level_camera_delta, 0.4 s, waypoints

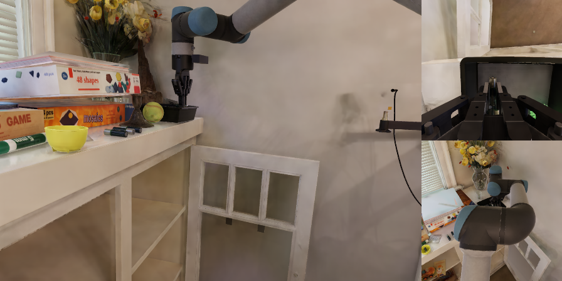R -98 36 962, 3 100 6, -31 7 -95, 9. Camera 103, 1 18 98, 100 -6 0

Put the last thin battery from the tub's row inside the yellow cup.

R585371405493492503491
